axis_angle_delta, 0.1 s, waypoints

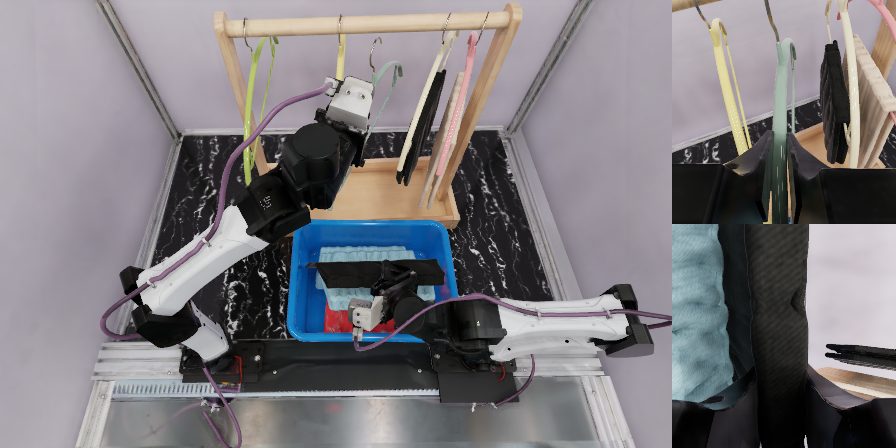R 141 -78 223, 72 57 -40, 48 1 88, 26. L 307 -11 497, 93 -36 1, -36 -93 -9, 11. Camera -165 22 957, 50 0 -87, -1 -100 -1

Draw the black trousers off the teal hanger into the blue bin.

right position: -2.4 -1.2 -5.6; rotation: -0.46 0.59 -0.67 4.5; gripper: 0.0
left position: 5.0 -2.0 2.0; rotation: -0.33 -0.46 0.82 10.4; gripper: 0.0
